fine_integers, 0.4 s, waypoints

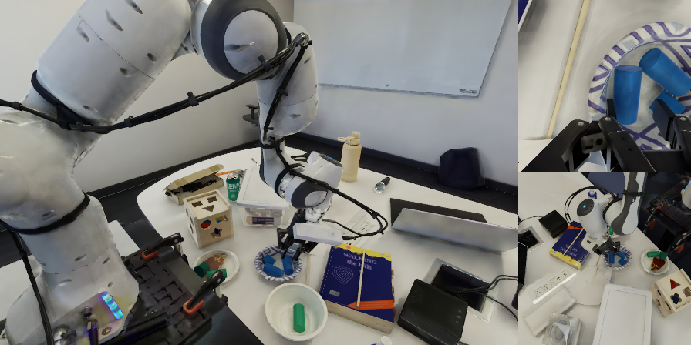R 477 -103 53, -21 18 -96, -74 61 28, 41. Camera -11 -472 650, 63 64 -44, 71 -71 -2
47698,-10315,5349,12729,-27166,-3948,4143

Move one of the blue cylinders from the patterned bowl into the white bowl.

47033,-9936,2316,12377,-27262,-3899,4055
